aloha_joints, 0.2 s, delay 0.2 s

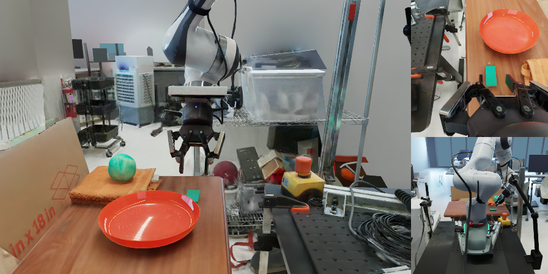R joints -17 40 -15 -106 47 111 29, 521 -161 66, 0 66 -75, 100 -1 0, 53. Camera 436 531 348, 8 -96 -28, -100 -8 0
[-0.302, 0.696, -0.262, -1.843, 0.814, 1.939, 0.506, 0.61]

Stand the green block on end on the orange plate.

[-0.298, 0.750, -0.238, -1.848, 0.842, 2.009, 0.473, 0.62]
